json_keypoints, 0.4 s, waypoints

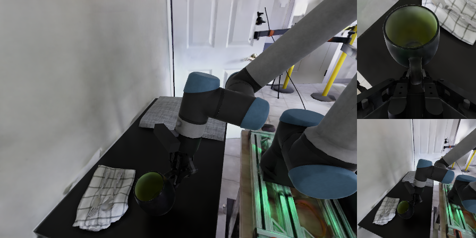R 333 200 112, 19 21 -96, 74 -67 0, 17. Camera 205 523 533, 28 -79 -54, -95 -32 -3
{"arm": {"points": [309.7, 175.4, 227.1, 318.8, 212.8, 111.9, 346.4, 188.0, 112.1]}}

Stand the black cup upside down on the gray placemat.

{"arm": {"points": [345.6, 143.9, 277.4, 320.9, 120.1, 161.9, 338.3, 109.9, 162.1]}}
